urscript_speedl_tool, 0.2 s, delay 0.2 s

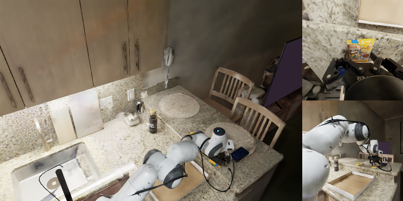R 477 1227 1016, 22 96 18, -65 0 76, 88. Camera 1354, 0 58 82, 100 0 0

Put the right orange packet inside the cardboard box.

speedl(in_tool([0.000, 0.000, 0.000, 0.00, 0.00, 0.00]), a=5)
rq_move(0)
